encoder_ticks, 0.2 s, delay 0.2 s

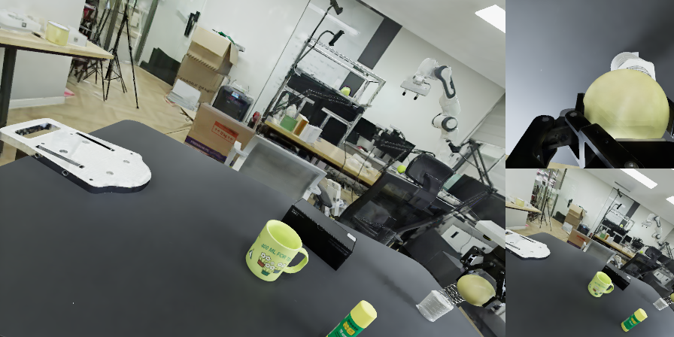R joints -23 34 11 -102 -9 136 58, 641 -154 139, 0 0 -100, 92 40 0, 67. Camera 10 475 355, 94 4 -35, 21 -86 47
1783,2432,2172,883,1950,3591,2714,67

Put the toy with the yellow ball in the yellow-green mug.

1780,2383,2181,879,1961,3546,2710,26
